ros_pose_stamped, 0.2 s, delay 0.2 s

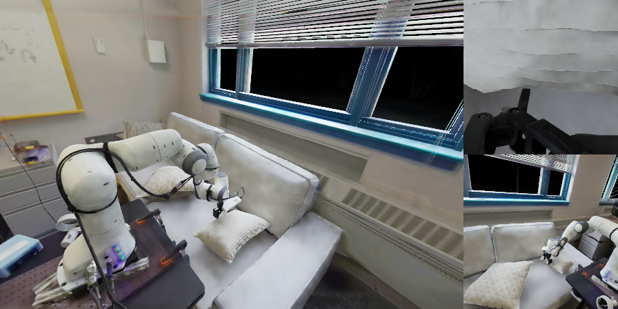R 621 110 55, 6 -1 -100, -100 -1 -6, 85. Camera -9 -603 998, 62 65 -44, 73 -68 4
pose: {position: {x: 0.6205, y: 0.1099, z: 0.0550}, orientation: {x: -0.710, y: 0.704, z: -0.025, w: 0.016}}
gripper: {position: 0.0848}

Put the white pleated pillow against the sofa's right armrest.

pose: {position: {x: 0.6056, y: 0.0451, z: 0.0452}, orientation: {x: -0.707, y: 0.707, z: -0.011, w: 0.013}}
